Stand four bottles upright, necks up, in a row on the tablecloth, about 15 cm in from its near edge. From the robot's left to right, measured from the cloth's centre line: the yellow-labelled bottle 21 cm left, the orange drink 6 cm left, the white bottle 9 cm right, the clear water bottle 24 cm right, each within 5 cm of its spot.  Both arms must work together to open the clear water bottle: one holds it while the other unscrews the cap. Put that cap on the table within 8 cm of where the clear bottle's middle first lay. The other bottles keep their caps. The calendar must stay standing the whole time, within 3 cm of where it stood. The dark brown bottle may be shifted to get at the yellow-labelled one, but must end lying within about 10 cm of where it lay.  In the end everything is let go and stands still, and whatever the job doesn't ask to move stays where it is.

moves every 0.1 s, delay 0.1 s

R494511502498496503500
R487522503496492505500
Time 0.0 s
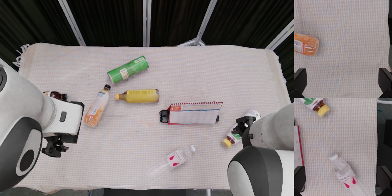C570 R568646264501600498494498400085e558561148 L443645276499600499491499400085e432561158

R480535505494488508500
R475545506493486511500
R475549507492485511500
R475550507491485512500
R475549508491484512500
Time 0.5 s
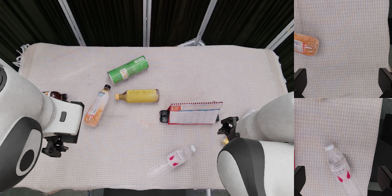C570 R561657265494599492508493401085e560558156 L443645276499600499491499400085e432561158

R476547508492485512500
R476547508492485511500
R476546509492485511500
R477543510492485511500
R483533510493489508500
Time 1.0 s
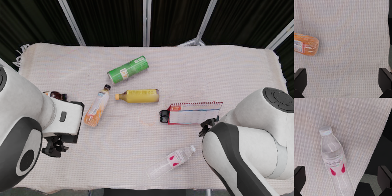C570 R552673266483597481527486405085e562554173 L443645276499600499491499400085e432561158

R486528510494491507500
R487524509495492506500
R488522508496492506500
R489520507497493506500
R491518506497494505500
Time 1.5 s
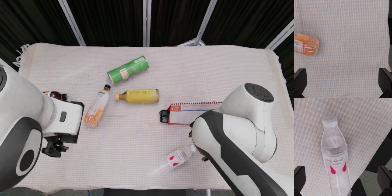C570 R547682268479594473538483409085e562553187 L443645276499600499491499400085e432561158

R492516506498495505500
R493515506498495504500
R493514505498496504500
R493513505498496504500
R493513505498496504500
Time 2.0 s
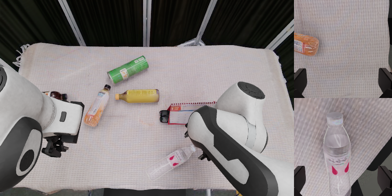C570 R545686269477592470544482412085e561554193 L443645276499600499491499400085e432561158

R495510504499497503500
R497508504499498502500
R498506503
R498505503
R498504502
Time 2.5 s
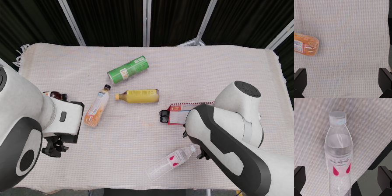C570 R544688270476592468546482413085e560554197 L443645276499600499491499400085e432561158

R498504502
R498504502
R498504502
R499503501
hold
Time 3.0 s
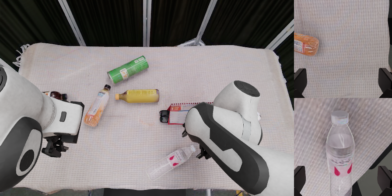C570 R544689270475591468547482413085e560555198 L443645276499600499491499400085e432561158

hold
hold
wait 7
R493506495
R487514490
R479524483
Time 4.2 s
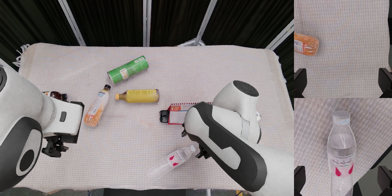C570 R543689270475591468547483413085e560555199 L443645276499600499491499400085e432561158

R475533477
R476533477
R477536476
R478538477
R481535480499501500500
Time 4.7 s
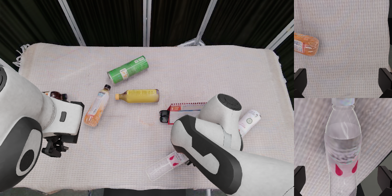C570 R533700263474591469546483413085e557556203 L443645276499600499491499400085e432561158

R483535481
R484534482
R486531484
R488528486
R491522489
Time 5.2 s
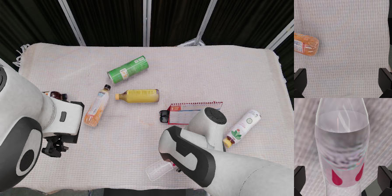C570 R527711258473591468545483412085e553558209 L443645276499600499491499400085e432561158

R493517491
R495512493
R496509495
R497507496500499499460
R498505496500499499460
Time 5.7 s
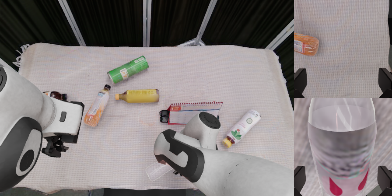C570 R526714256474591468545483413083e551559212 L443645276499600499491499400085e432561158

R498505496500499499460
R498504496500499500460
R499504496500499500460
R499504496500499500460
R500496496500499500460
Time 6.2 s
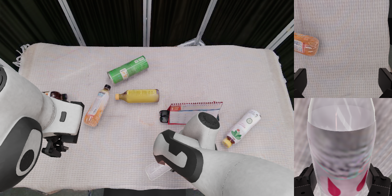C570 R525715256474591468546483413055e551559212 L443645276499600499491499400085e432561158

R500488496500499499460
R501475497
R502462497
R502465496
R504472496
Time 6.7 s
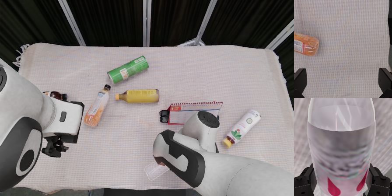C570 R524711257474591469548484414055e552558210 L443645276499600499491499400085e432561158

R506482494
R508490493498502498490
R508493493497502498490
R508494494497502498490
R506494496
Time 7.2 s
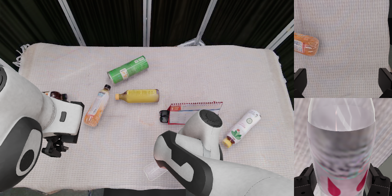C570 R524706256474591469547484413055e553556204 L443645276499600499491499400085e432561158

R504494498
R501496499
R500498500
hold
hold
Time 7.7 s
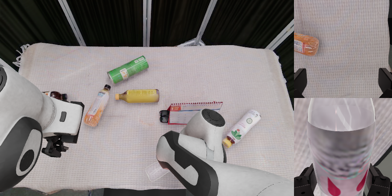C570 R526705256475591468546482413055e554556202 L443645276499600499491499400085e432561158

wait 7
R501496501497502500490
R502490501494505499490
R504488502489510499490
R506486505485514498490
R508486507483517498490
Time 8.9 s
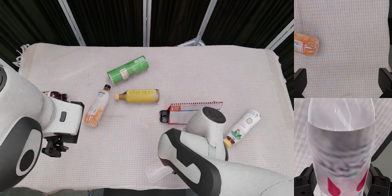C570 R526702254473588462539474412055e555556203 L443645276499600499491499400085e432561158

R509488509481519498490
R508491509480519497490
R508493509479519497490
R507494509479518497490
R506494509479518497490
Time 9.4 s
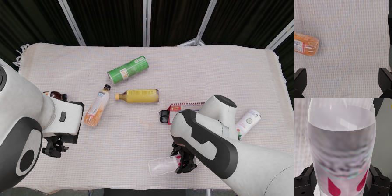C570 R530697255464578449517452414055e557557208 L443645276499600499491499400085e432561158

R506494510479519497490
R505493510479519498490
R504493511479520498490
R502492511480520499490
R501492512480521499490
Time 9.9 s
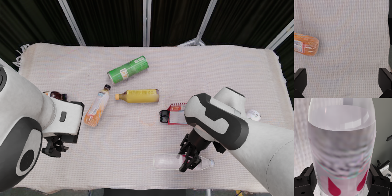C570 R534694255456567440498432427055e558560215 L443645276499600499491499400085e432561158

R500492512480521499490
R501492512480521499490
R501492512480521500490
R501491513480521500490
R501491513480521500490
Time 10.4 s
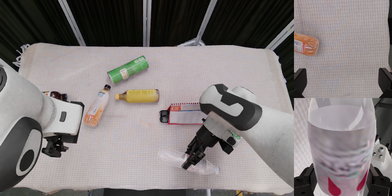C570 R537690255441551437478415452055e561563222 L443645276499600499491499400085e432561158

R501491514480521499490
R501491514480521499490
R502491514480521499490
R502491514480521499490
R503491514480521500490
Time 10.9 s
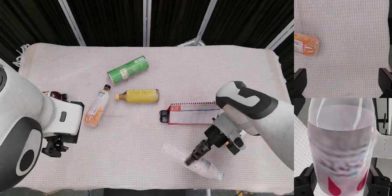C570 R540686256429539441467408478055e564566226 L443645276499600499491499400085e432561158

R503491514480521500490
R503491514480521499490
R503491514480522499490
R503491514481522499490
R504490513481522499490
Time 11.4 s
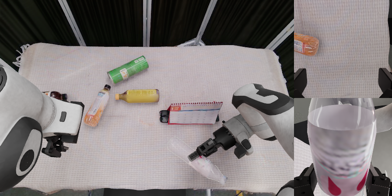C570 R543682259416526453463408515055e569567228 L443645276499600499491499400085e432561158

R504491512481522499490
R504492511481522499490
R505494511481522499490
R506496511481522499490
R507497511481522499490
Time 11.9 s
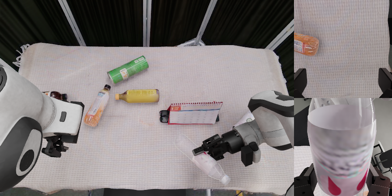C570 R546680260408520467466416543055e571567227 L443645276499600499491499400085e432561158

R508497511481522499490
R508497511481523499490
R508497512481523499490
R509497512481523499490
R509497512481523498490
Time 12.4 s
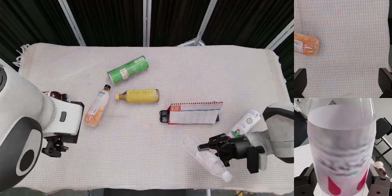C570 R551680262402516486478432570055e574567226 L443645276499600499491499400085e432561158

R509497512482523497490
R510497512482523496490
R510496512482523496490
R510495512482523496490
R510495512482523496490
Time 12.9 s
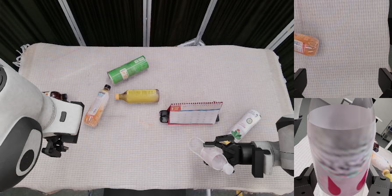C570 R555681264402518505496453588055e576565222 L443645276499600499491499400085e432561158

R511495512482523496490
R511495511482523496490
R511495511482523496490
R511495511482523496490
R511495511482524496490
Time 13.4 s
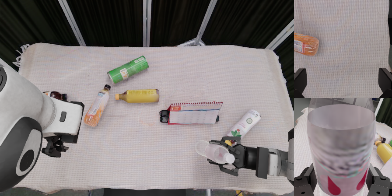C570 R560681266406526522516477596055e576561213 L443645276499600499491499400085e432561158

R512497510482524496490
R512499510482524497490
R508507508487518498490
R505513507493513499490
R502518505496509499490
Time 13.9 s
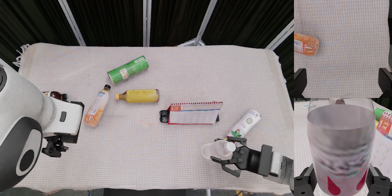C570 R564683267414536536538498593055e574557203 L443645276499600499491499400085e432561158

R502519505498507499490
R502520505499505498490
R502519506500503498490
R502518506501502498490
R501518507502501498490
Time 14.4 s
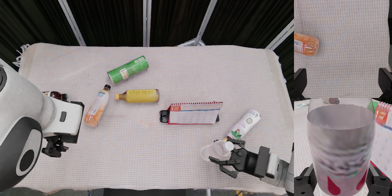C570 R564687267415537539543503590055e575558206 L443645276499600499491499400085e432561158

R502518508503501497490
R502517509503501498490
R502515509503501498490
R502512508503501498490
R502509508503500498490
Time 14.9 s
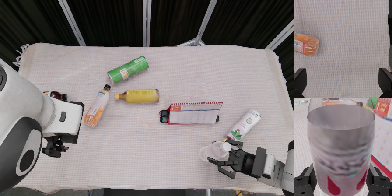C570 R564691267416537539543503590055e575559210 L443645276499600499491499400085e432561158

R501506509503500498490
R501505509503501498490
R501504509504501499490
R501505508503501499490
R501505507
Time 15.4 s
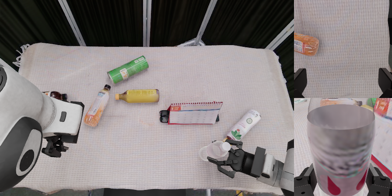C570 R565692267416537540544502590055e575560211 L443645276499600499491499400085e432561158

R501504504
R501502502
hold
hold
hold
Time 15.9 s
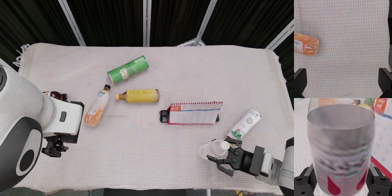C570 R565693269417538540544501590055e576561213 L443645276499600499491499400085e432561158

R499498500
hold
R500501500 L511500500500505500500
R500503500 L522500499500510500500
R500503500 L537500499500516500500
R500503499 L547500498500520499500
R500502499 L545500499500518499500
L546500500500519498500
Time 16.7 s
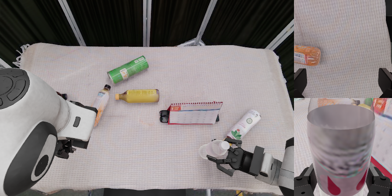C570 R565694269417537541544501590055e576561214 L452645275497600500478499403085e430561159

L547500502499520498500
L543501503499518498500
L546501503499519498500
L549502503499520498500
L545502503499518498500
